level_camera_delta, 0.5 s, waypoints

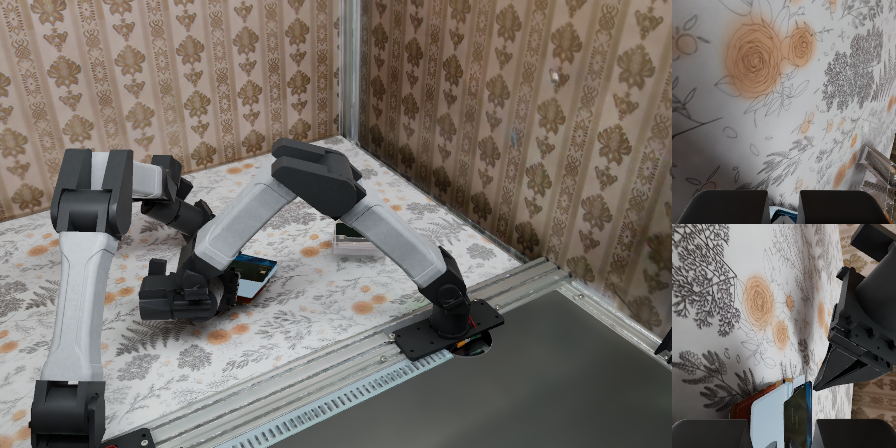R -187 745 939, -8 42 90, 14 -89 43, 10. L -199 740 1029, 66 68 32, 60 -73 32, 0. Camera 762, 0 55 84, 100 0 0

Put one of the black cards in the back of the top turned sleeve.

R509499509497502499499 L497504497499500502500
